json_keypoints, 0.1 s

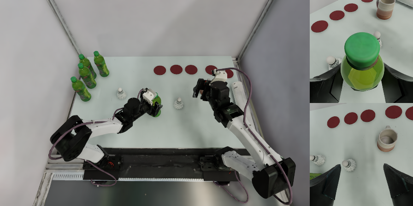R 321 -219 228, 92 6 -39, -1 -98 -18, 86. L 299 21 143, 70 -68 -22, -69 -72 -1, 66. Camera -178 4 939, 51 3 -86, 1 -100 -2
{"right": {"points": [210.9, -226.3, 274.8, 321.7, -167.3, 236.9, 320.2, -271.4, 218.1]}, "left": {"points": [214.3, 102.1, 169.5, 269.1, -9.9, 142.8, 328.6, 51.8, 143.7]}}

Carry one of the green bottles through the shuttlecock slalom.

{"right": {"points": [210.9, -226.3, 275.0, 321.8, -167.3, 237.2, 320.3, -271.5, 218.4]}, "left": {"points": [212.8, 99.2, 158.3, 282.5, 2.4, 132.2, 313.0, 34.6, 132.3]}}
